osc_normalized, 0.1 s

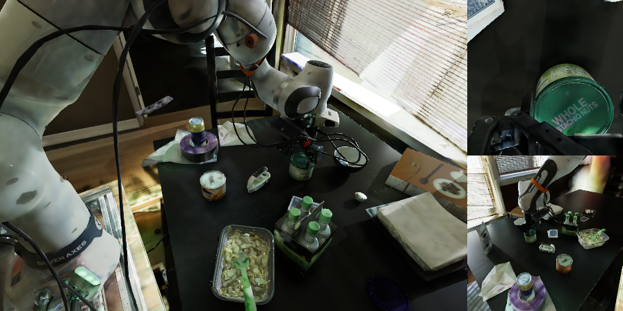R 678 31 69, -1 0 -100, -4 100 0, 88. Camera 156 -401 641, 39 66 -65, 86 -52 -1

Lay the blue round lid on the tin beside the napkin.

[-0.013, -0.034, 0.053, 0.000, -0.001, -0.047, -1.00]
